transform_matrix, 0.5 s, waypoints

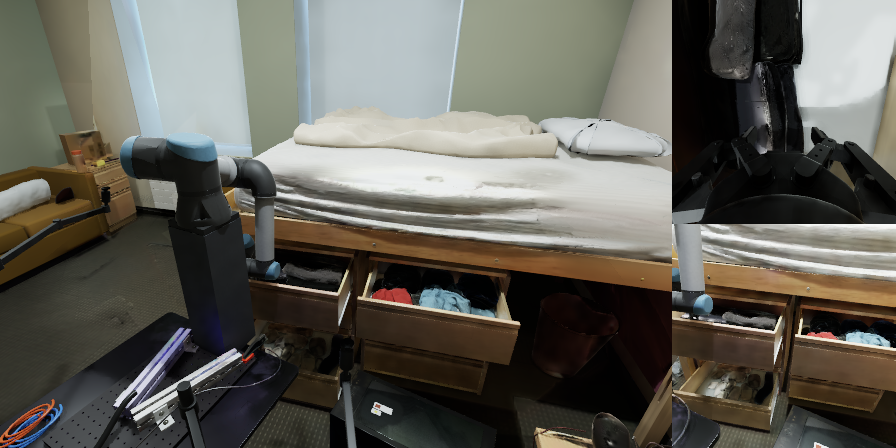R 483 238 -548, 41 9 -91, -89 -19 -42, 85. Camera -632 -750 413, 80 42 -42, 46 -89 0
matrix: 0.209 -0.886 0.415 0.483 -0.978 -0.190 0.086 0.238 0.003 -0.423 -0.906 -0.548; gripper: 0.085

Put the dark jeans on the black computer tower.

matrix: 0.217 -0.886 0.410 0.491 -0.976 -0.197 0.090 0.241 0.001 -0.419 -0.908 -0.574; gripper: 0.081
